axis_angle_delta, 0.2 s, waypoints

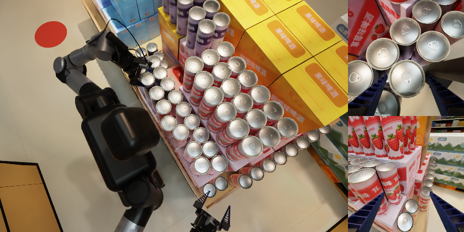R 245 -401 226, 88 40 -24, 42 -91 0, 103. L 246 296 222, 41 -42 -81, -71 -70 0, 91. Camera 132 -195 1145, 14 25 -96, 87 -50 0

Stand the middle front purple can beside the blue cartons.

left position: 0.1 -0.4 -1.3; rotation: -0.34 0.37 -0.87 0.3; gripper: 8.8
